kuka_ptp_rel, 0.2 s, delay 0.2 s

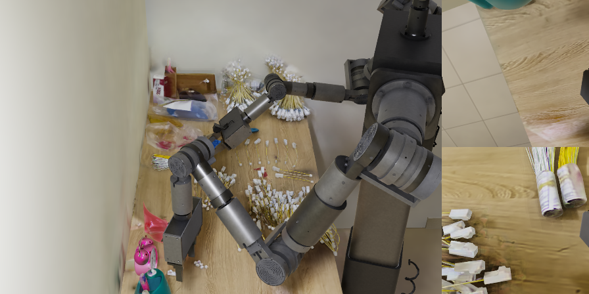R joints 121 -71 -118 -81 37 51 0, 581 -193 84, 67 39 -64, 40 -91 -13, 80. L joints -115 -86 105 -110 -13 134 -20, 447 430 186, -2 2 -100, -1 -100 -2, 80. Camera 37 1524 1361, 23 -78 -58, -96 -28 0

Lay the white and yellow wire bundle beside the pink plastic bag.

R: PTP_REL {A1 5.44, A2 0.41, A3 -3.94, A4 3.29, A5 1.22, A6 1.89, A7 0.87}
